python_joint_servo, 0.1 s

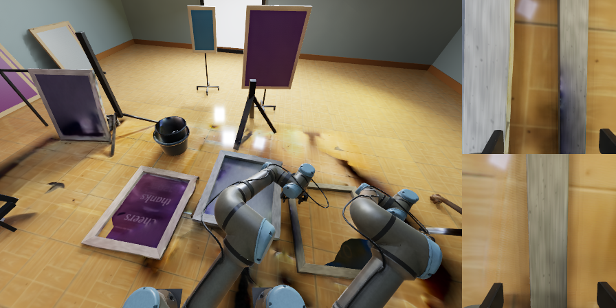R joints -140 -152 -59 -61 90 -43, 409 -939 65, -1 0 -100, -13 -99 0, 87. L joints -133 -150 -51 -70 90 -36, 510 -436 147, 0 0 -100, -14 -99 0, 88. Camera -59 -42 1145, 70 -2 -71, -1 -100 2
right.servo_j([-2.448, -2.661, -1.023, -1.059, 1.564, -0.751])
right.gripper.move(0.087)
left.servo_j([-2.326, -2.616, -0.898, -1.224, 1.570, -0.624])
left.gripper.move(0.088)

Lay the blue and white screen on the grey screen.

left.servo_j([-2.401, -2.643, -0.855, -1.241, 1.568, -0.711])
